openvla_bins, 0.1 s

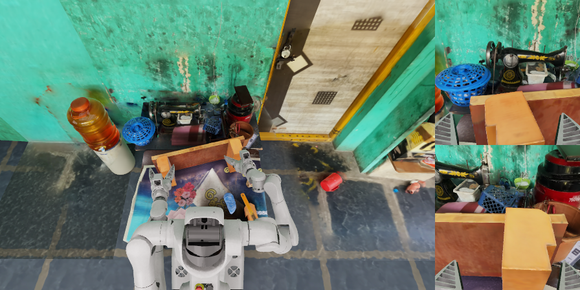R 106 58 1421, -27 -34 90, 95 -24 19, 117. L -315 130 1343, -14 -58 80, 99 -11 10, 118. Camera 1507, 3 -51 -86

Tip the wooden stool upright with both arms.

129 121 129 128 130 127 251 128 126 129 128 128 128 252
